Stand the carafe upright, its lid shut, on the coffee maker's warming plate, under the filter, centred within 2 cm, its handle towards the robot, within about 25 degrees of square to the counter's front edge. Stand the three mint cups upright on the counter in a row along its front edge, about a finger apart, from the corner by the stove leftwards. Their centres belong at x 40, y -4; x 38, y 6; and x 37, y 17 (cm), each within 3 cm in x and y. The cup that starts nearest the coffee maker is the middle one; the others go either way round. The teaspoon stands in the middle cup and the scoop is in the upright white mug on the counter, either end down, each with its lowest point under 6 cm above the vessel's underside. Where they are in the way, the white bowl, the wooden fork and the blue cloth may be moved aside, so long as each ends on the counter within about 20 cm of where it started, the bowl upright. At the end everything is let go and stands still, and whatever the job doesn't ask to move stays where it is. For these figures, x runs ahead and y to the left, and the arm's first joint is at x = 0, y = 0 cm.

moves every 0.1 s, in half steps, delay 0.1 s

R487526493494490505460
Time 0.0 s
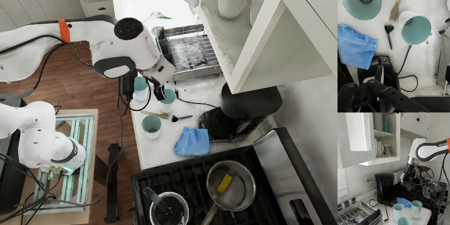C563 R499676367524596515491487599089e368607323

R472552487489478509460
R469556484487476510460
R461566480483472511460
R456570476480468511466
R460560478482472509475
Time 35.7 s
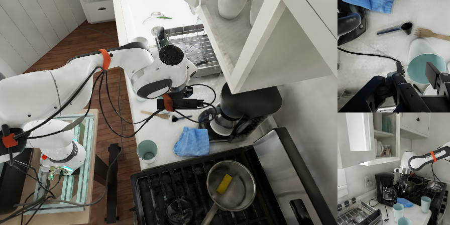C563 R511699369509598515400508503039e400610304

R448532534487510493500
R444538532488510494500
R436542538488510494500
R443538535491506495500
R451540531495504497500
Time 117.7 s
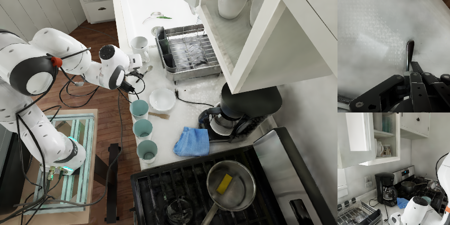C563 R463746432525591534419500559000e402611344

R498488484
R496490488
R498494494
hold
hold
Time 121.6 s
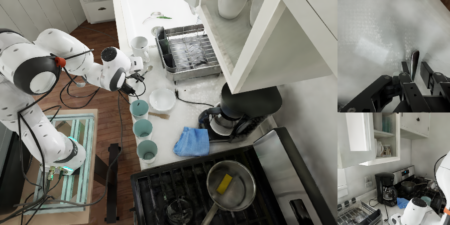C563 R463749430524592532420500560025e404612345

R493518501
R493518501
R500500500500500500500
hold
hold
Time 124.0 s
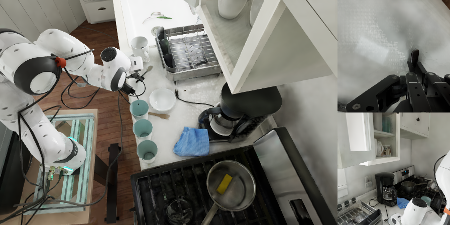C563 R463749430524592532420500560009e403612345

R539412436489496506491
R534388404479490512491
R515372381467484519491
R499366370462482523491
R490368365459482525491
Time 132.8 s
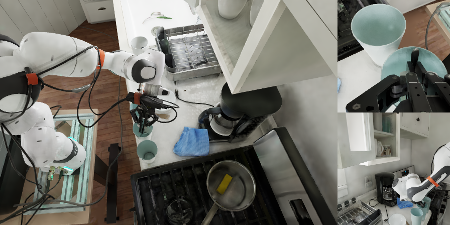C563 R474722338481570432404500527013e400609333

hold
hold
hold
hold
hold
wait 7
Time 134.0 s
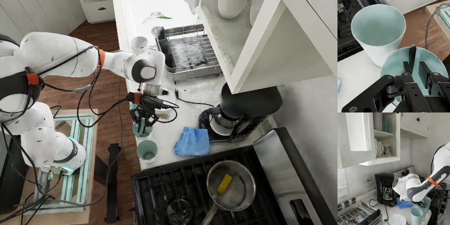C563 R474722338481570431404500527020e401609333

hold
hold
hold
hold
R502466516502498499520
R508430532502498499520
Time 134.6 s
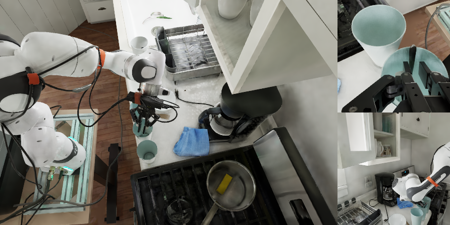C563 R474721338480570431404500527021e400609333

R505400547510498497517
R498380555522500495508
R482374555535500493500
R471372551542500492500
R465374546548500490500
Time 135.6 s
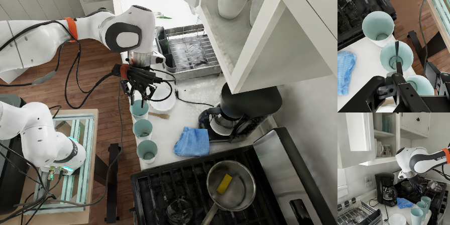C563 R473686352489587452404503527040e380606325

R488514504508500504500
R490512503508500504500
R492510503507500502500
R497506502
hold
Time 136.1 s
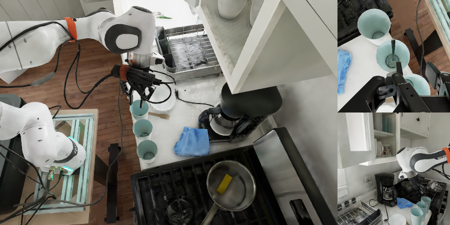C563 R471687353487588454404499527040e379606325

hold
hold
hold
hold
hold
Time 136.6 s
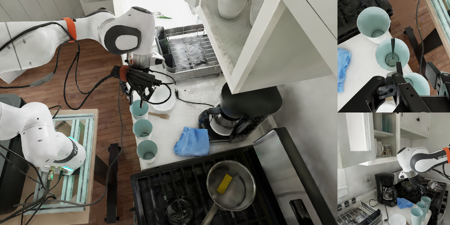C563 R471687353487589456404500527040e379606324

hold
hold
hold
hold
hold
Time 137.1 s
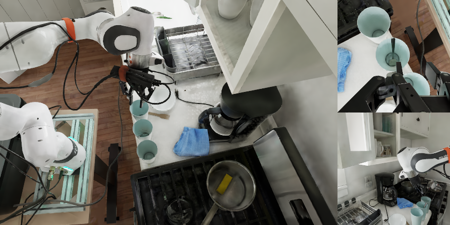C563 R471687353488589456404500527040e378606324

hold
hold
hold
hold
hold
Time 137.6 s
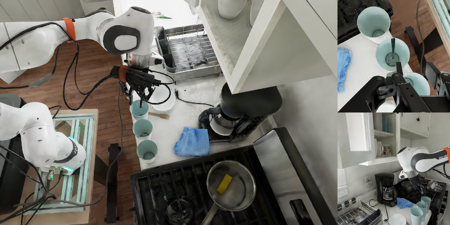C563 R471687353488589456404500527040e378606324

hold
hold
hold
hold
hold
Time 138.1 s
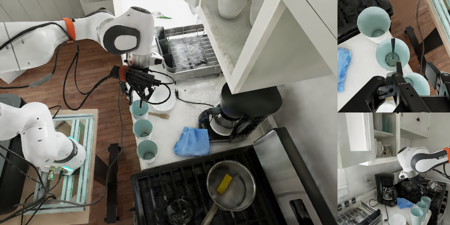C563 R471687353488589456404500527040e378606324

done
